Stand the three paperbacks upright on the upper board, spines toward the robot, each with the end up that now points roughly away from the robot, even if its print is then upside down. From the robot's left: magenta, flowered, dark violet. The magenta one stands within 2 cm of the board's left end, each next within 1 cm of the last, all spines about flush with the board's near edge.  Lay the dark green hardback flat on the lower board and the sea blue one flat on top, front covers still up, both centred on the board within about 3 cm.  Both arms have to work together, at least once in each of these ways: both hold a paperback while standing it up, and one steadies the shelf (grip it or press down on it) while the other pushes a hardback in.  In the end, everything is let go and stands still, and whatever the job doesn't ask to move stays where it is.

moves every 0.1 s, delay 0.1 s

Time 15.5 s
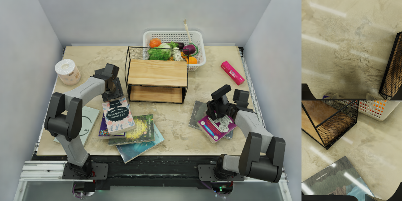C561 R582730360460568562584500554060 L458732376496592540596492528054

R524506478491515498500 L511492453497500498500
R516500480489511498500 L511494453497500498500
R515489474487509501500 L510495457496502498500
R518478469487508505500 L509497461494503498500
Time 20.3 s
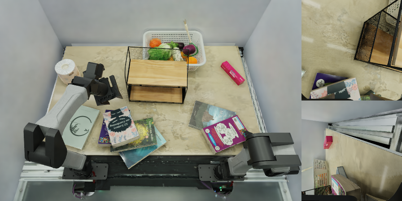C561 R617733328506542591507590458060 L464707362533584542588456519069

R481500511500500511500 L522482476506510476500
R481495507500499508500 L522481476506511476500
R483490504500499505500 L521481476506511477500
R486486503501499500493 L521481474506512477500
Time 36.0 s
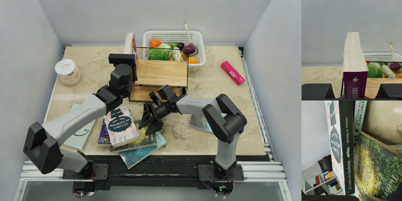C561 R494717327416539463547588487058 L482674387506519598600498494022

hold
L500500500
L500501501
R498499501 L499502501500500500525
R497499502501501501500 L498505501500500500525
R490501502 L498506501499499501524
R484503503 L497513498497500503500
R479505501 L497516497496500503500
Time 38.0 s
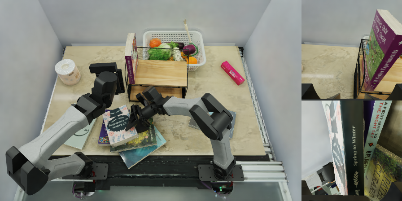C561 R478719327417541462550585485036 L461684369499547588599488507047

R492474510507499506500 L454546465470471477500
R492472510507499507463 L462538464473469475500
R492472509507499507467 L467533463475467475500
R493477508506500505472 L473529462477466475500
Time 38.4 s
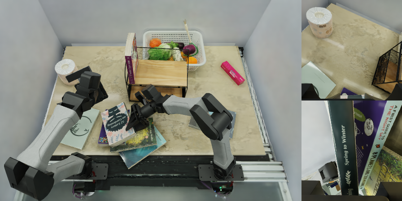C561 R477715328417540461547587488025 L443695358483573566586478546047

R495483507505501503476 L477528462477465476500
R497482504504502502477 L482526463478464476500
R498479502503502501477 L486525464478463477500
R501466495504502500477 L490524467477462477500
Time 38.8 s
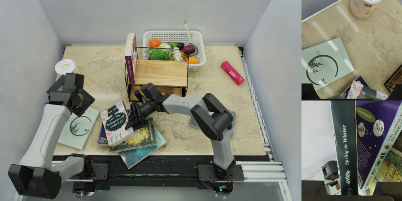C561 R477714328417539461547588489023 L433700348479587544560475576047

R503455489505503500490 L492523469477462477500
R505447484515504502490 L494520475481465480500
R508444481524504504479 L496517478483469483500
R514446482537505507480 L499513484487479488500
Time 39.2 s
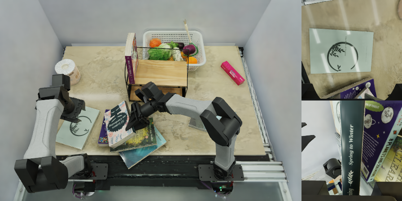C561 R479707323418546467552585492021 L427704341485597520521484596047

R517444486547505510480 L501512488490487491500
R521449495553506511490 L504510490492493494500
R522456503555507510490 L505510489492496495500
R522465515555510508490 L506510488492498496500
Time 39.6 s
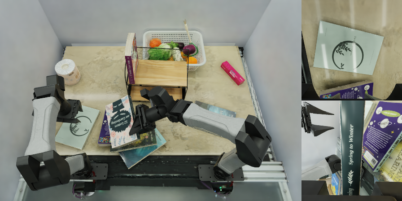C561 R486694316415552494548583529021 L426705340489598515506486599047

R521468523556512507490 L505510488492499496500
R520467533555515506490 L505510487492499497500
R521463539555518506490 L505510488492499497500
R521460546554522505490 L505511493495498498500
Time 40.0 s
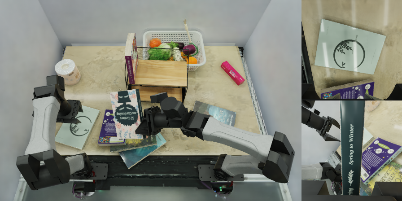C561 R491690319413544523549564559021 L426705339490599513505488599047

R522458550552525504490 L505513497497498499500
R524458553549530502490 L511521499498498499500
R527459555546534501490 L516530501499498499500
R532466552541538499490 L523537496
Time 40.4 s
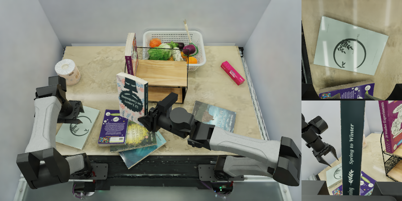C561 R494682333422515561563530572021 L428709341491599513502488599047

R535473550536541497490 L525539492497499499500
R532496542525538492490 L521534488496500499500
R529516533517535487490 L516527487496500500500
R522520521509524487490 L510517489497500500500
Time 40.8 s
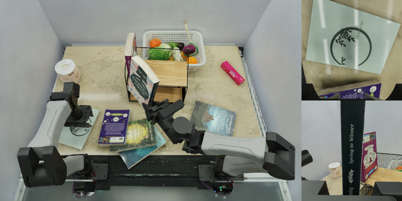C561 R499679346449491585585510552021 L436719339493599510503490599047

R515513512505516489490 L505511492
R510497507504509496490 L502507494
R506486504504505501490 L502507494
R504484502504502503490 L502507494
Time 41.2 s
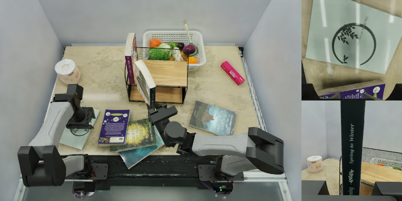C561 R503686348458495591591498542021 L436720339493599509502491600047

R502484501503501503490 L502506494
R501485501503500503490 L501504495
R501485501503500503490 L500502497
R500485501502500503490 L500501499
